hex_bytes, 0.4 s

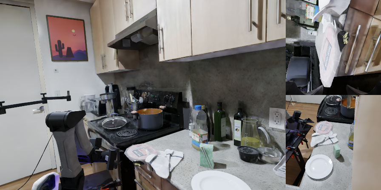R -162 459 894, 83 32 46, -16 92 -35, 52. Camera 479, -1 11 99, 100 7 0

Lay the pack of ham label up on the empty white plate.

7E38B581F86581B8F0444
